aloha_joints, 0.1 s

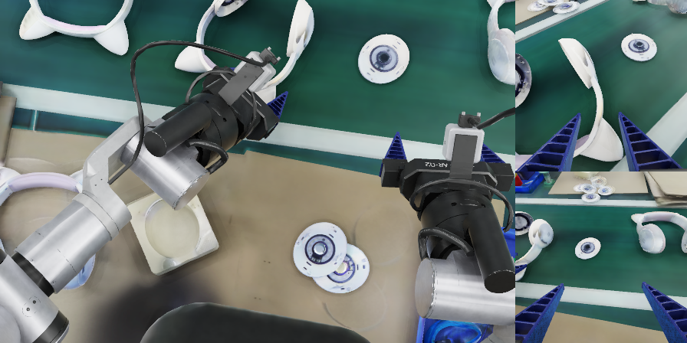R joints 3 -8 1 -120 -14 55 -95, 435 -218 140, 81 13 -58, 13 -99 -3, 103. L joints -30 16 -33 -67 25 23 95, 511 23 36, 67 -46 -58, -59 -80 -6, 51. Camera 139 -17 1160, 20 3 -98, 16 -99 0
[-0.519, 0.283, -0.568, -1.170, 0.439, 0.405, 1.664, 0.49, 0.051, -0.139, 0.019, -2.096, -0.239, 0.965, -1.650, 1.00]

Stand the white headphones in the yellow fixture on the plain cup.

[-0.557, 0.254, -0.573, -1.087, 0.445, 0.371, 1.670, 0.49, 0.051, -0.139, 0.019, -2.096, -0.239, 0.965, -1.650, 1.00]
